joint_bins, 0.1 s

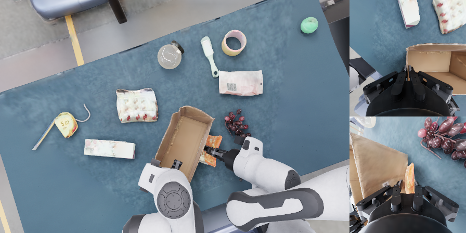R joints -50 38 66 -167 22 211 -26, 381 -69 54, 35 42 -84, -49 -68 -54, 34. L joints 29 -18 -57 -157 -22 143 -104, 349 100 132, -2 4 -100, 77 -64 -4, 5. Camera 483 48 952, 7 -3 -100, -30 -95 0

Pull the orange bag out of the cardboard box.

128 128 128 128 127 128 129 103 128 128 128 128 128 128 128 0
